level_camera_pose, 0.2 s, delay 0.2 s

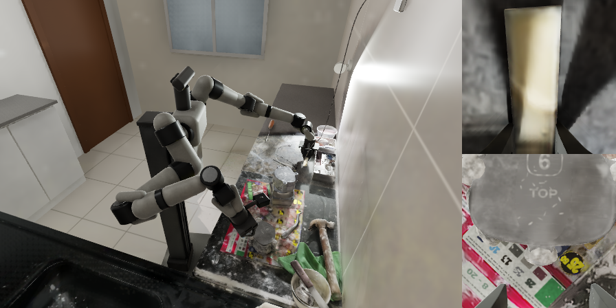R 60 684 545, 36 91 19, 46 1 -89, 43. L 424 791 1114, 2 100 -1, -94 2 35, 21. Base. Camera 803, 0 56 83, 100 0 0
R515671386536591519546501411043 L606698529502600499406502535021 B500500500

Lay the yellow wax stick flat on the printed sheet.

R515671386536591519546500411044 L597693525500600498407500536017
